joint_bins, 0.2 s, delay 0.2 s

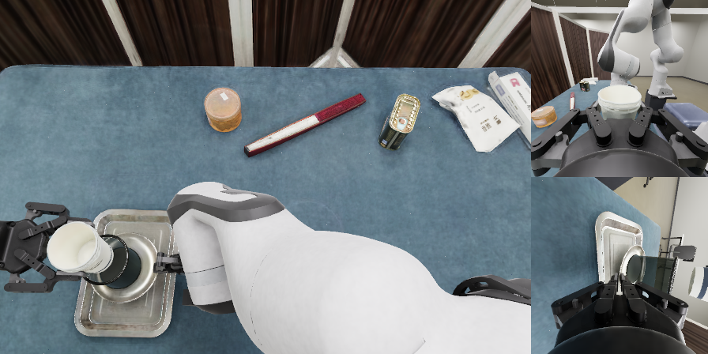R joints 21 26 25 -132 109 152 71, 333 204 57, -4 75 -66, -3 65 75, 5. L joints 7 12 38 -140 -52 73 116, 327 290 230, 6 -99 -14, -100 -6 0, 68. Camera 227 -5 848, 37 3 -93, 8 -100 1

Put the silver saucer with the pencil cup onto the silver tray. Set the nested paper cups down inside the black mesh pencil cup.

136 132 129 134 112 145 145 1 128 128 128 128 128 128 128 204
